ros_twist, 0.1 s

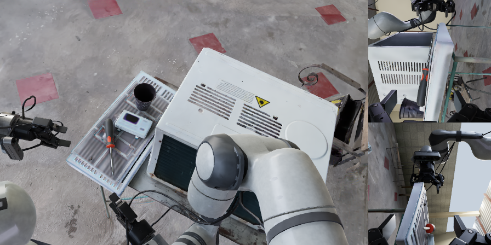R 262 165 39, 52 85 5, -1 -6 100, 88. L 415 374 43, 9 -100 -2, -4 2 -100, 88. Camera -6 2 1007, 53 1 -85, 25 -96 14

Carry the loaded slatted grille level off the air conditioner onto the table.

right_twist: {linear: {x: -0.022, y: 0.008, z: 0.010}, angular: {x: 0.00, y: 0.00, z: 0.00}}
right_gripper: {position: 0.088}
left_twist: {linear: {x: -0.002, y: 0.026, z: 0.010}, angular: {x: 0.00, y: 0.00, z: 0.00}}
left_gripper: {position: 0.088}
